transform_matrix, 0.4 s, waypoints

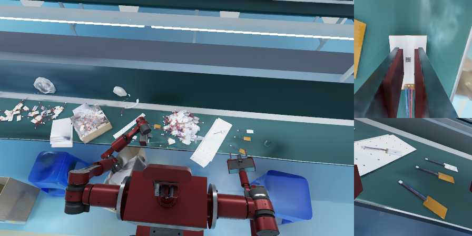R 390 -421 121, 94 0 -35, 10 -95 29, 92. L 479 229 16, 1 0 -100, -100 -7 -1, 9. Camera -136 -41 1335, 53 3 -84, 8 -100 1
right matrix: 0.333 0.104 0.937 0.390 0.305 -0.952 -0.002 -0.421 0.892 0.286 -0.349 0.121; gripper: 0.092
left matrix: 0.066 -0.998 0.007 0.479 -0.998 -0.066 0.004 0.229 -0.004 -0.007 -1.000 0.016; gripper: 0.009

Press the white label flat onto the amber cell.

right matrix: 0.333 0.104 0.937 0.390 0.305 -0.952 -0.003 -0.421 0.892 0.287 -0.349 0.122
left matrix: 0.065 -0.998 0.006 0.479 -0.998 -0.065 0.005 0.231 -0.005 -0.007 -1.000 0.023; gripper: 0.042
